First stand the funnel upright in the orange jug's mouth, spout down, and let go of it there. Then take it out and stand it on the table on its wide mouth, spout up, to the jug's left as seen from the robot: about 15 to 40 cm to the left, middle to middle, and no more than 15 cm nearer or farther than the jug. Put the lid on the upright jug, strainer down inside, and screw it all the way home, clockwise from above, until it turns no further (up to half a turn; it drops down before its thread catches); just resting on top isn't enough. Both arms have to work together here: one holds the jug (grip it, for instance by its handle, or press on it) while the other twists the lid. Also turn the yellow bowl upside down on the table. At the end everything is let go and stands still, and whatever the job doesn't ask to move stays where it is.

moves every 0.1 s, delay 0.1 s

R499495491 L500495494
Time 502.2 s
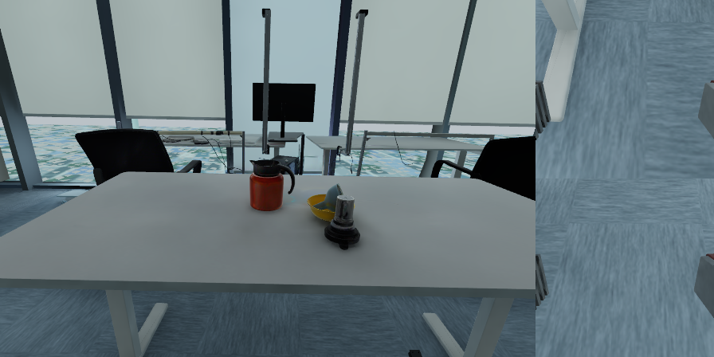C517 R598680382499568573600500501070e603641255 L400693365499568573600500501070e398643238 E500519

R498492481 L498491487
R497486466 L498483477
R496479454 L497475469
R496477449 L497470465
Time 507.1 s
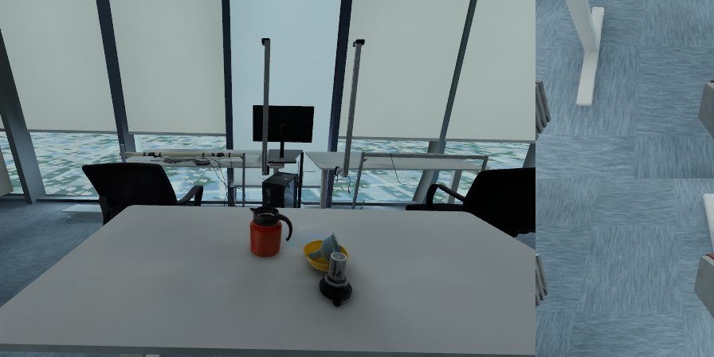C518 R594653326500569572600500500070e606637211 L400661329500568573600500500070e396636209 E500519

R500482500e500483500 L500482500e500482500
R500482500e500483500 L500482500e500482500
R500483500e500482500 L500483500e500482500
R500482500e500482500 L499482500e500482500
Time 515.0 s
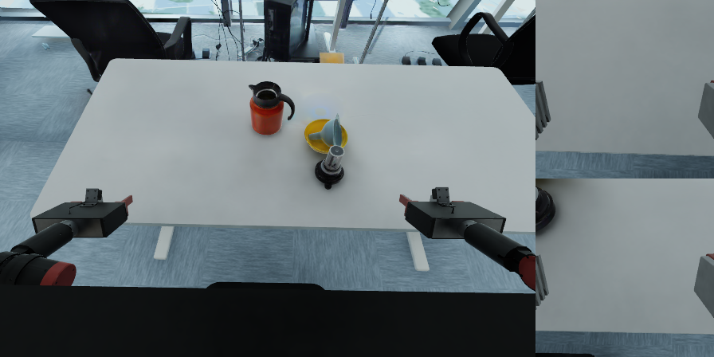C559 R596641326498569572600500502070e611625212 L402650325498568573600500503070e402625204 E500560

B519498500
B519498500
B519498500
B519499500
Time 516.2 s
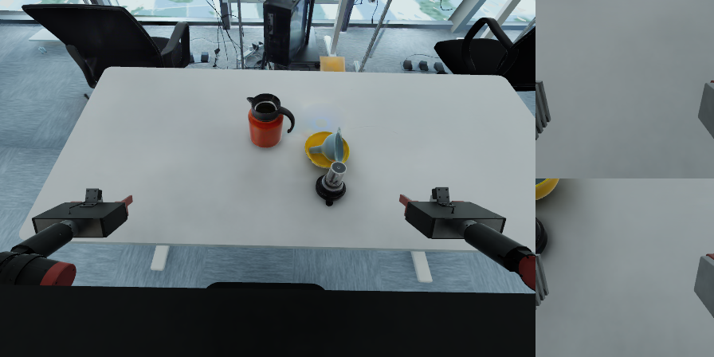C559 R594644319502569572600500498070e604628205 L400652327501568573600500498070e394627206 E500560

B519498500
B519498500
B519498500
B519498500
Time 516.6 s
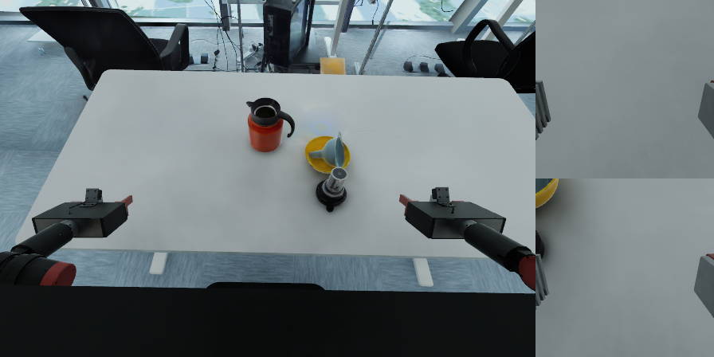C559 R596644323500569572600500500070e608628209 L402653326499568573600500501070e399628205 E500560

B519499500
B519499500
B519499500
B519498500
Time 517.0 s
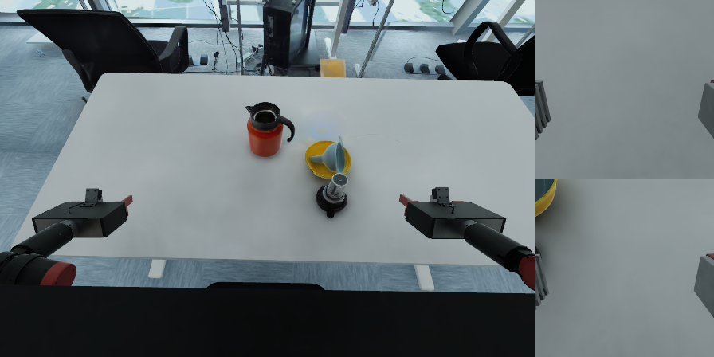C559 R594643325500569572600500500070e606628211 L399652328499568573600500501070e397627207 E500560

B519498500
B519498500
B519498500
B519498500
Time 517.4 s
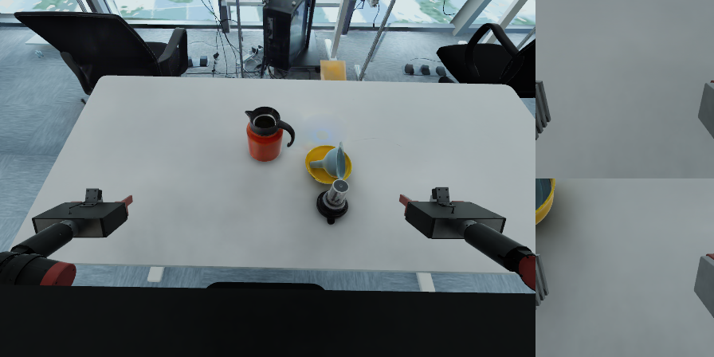C560 R593642326501569572600500499070e604626211 L399650330500568573600500500070e395626210 E500560

B519498500
B518498500
B518499500
B518499500
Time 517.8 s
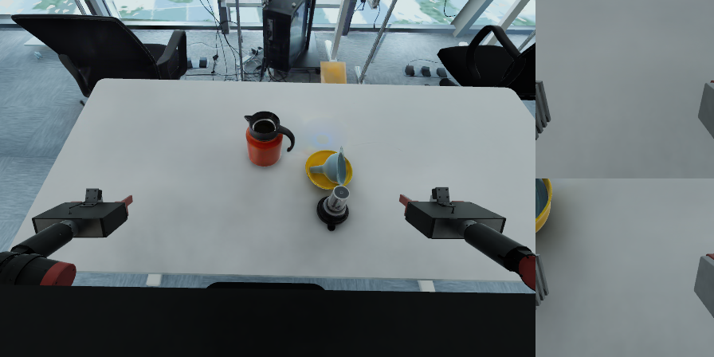C559 R597644325500569572600500500070e609628210 L403653327499568573600500501070e400628207 E500560

B519499500
B519498500
B519498500
B519498500
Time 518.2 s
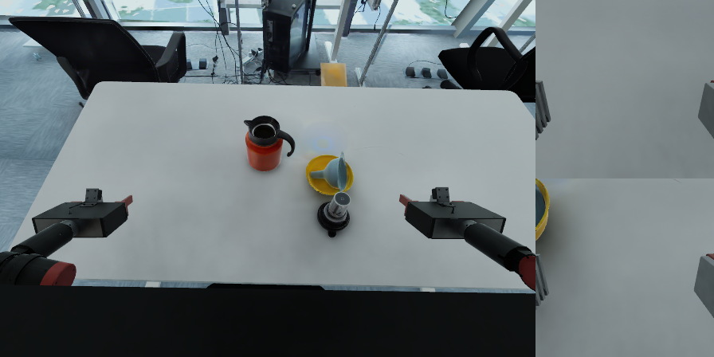C559 R594645323501569572600500499070e605629208 L400653327500568573600500500070e396628207 E500560

B519498500
B519499500
B519499500
B519499500
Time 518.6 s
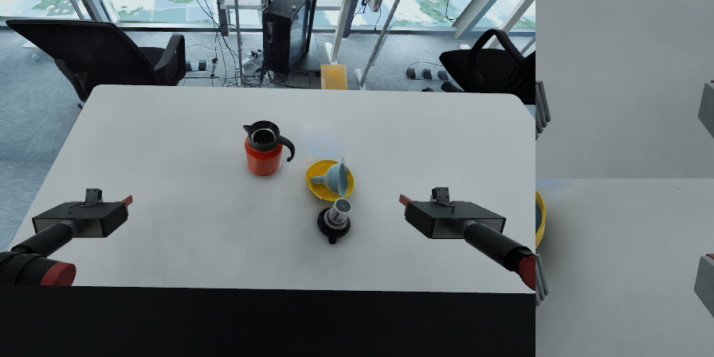C559 R597643325500569572600500499070e609627211 L403652329500568573600500500070e399627209 E500560

B519498500
B519498500
B519498500
B519498500
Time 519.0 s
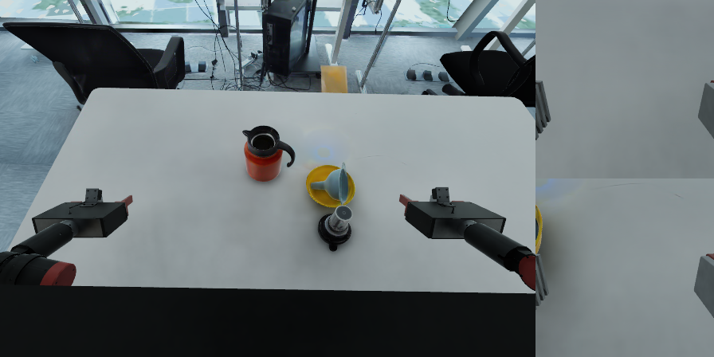C559 R599642324500569572600500500070e611626209 L405650326499568573600500501070e402625206 E500560

B519498500
B519498500
B519498500
B519499500
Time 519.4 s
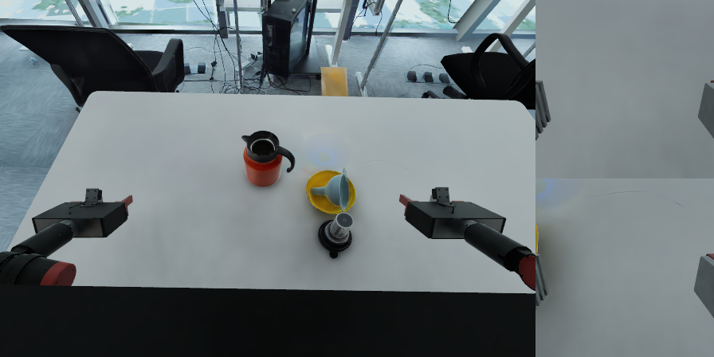C558 R594642327500569572600500500070e607626212 L400650329499568573600500501070e397625209 E500560

B519499500
B518499500
B518498500
B518498500
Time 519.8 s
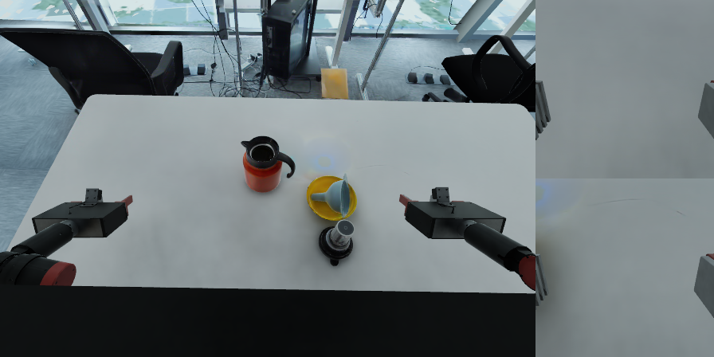C559 R591643323500569572600500500070e603627209 L397651326499568573600500501070e394626206 E500560

B519498500
B519498500
B519498500
B519498500
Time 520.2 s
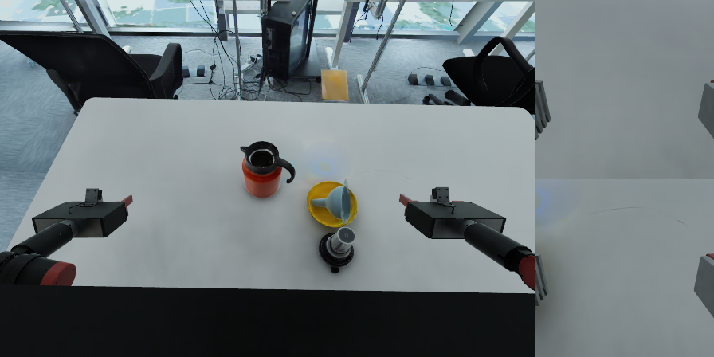C559 R595646327501569572600500499070e605630213 L401654333500568573600500499070e396629213 E500560

B519499500
B519499500
B519499500
B519498500
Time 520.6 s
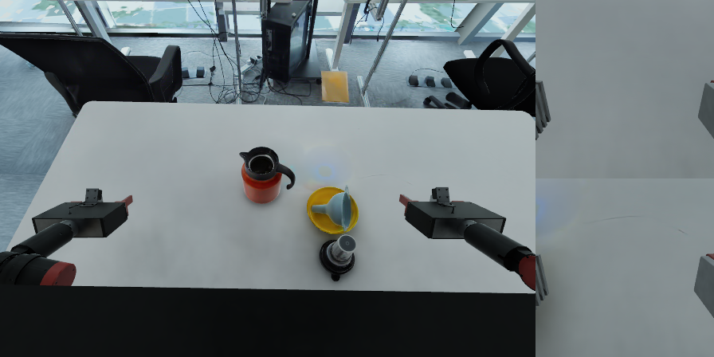C559 R593642326499569572600500501070e607626211 L399650327499568573600500501070e397625206 E500560

B519498500
B519498500
B519498500
B519498500
